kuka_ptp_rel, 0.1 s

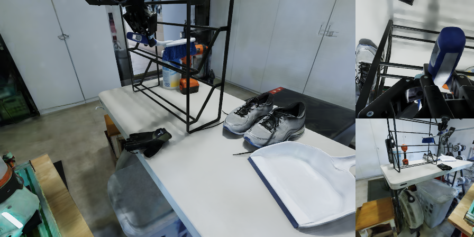R joints -4 -23 -6 -126 2 122 -12, 512 -78 339, 34 1 -94, -2 100 0, 24. Camera 144 -593 440, 58 62 -53, 72 -70 -2

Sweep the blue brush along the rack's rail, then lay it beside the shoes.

PTP_REL {A1 -0.15, A2 -1.89, A3 0.03, A4 -1.11, A5 -0.25, A6 -0.78, A7 0.22}
GRIP(0.0)
